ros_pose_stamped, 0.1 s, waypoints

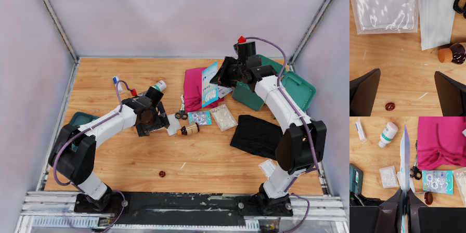R 428 -115 228, 59 48 -65, 1 -81 -59, 4. L 286 111 85, 37 -12 -92, 29 -92 24, 79. Camera -170 18 979, 50 2 -87, 2 -100 -1
right_pose: {position: {x: 0.4278, y: -0.1154, z: 0.2282}, orientation: {x: -0.904, y: 0.090, z: -0.297, w: 0.295}}
right_gripper: {position: 0.0042}
left_pose: {position: {x: 0.2863, y: 0.1110, z: 0.0849}, orientation: {x: 0.965, y: 0.170, z: 0.175, w: 0.094}}
left_gripper: {position: 0.0790}

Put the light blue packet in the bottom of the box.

right_pose: {position: {x: 0.4556, y: -0.1692, z: 0.2283}, orientation: {x: -0.909, y: 0.140, z: -0.323, w: 0.222}}
right_gripper: {position: 0.0000}
left_pose: {position: {x: 0.3023, y: 0.0912, z: 0.0792}, orientation: {x: 0.967, y: 0.186, z: 0.165, w: 0.046}}
left_gripper: {position: 0.0796}
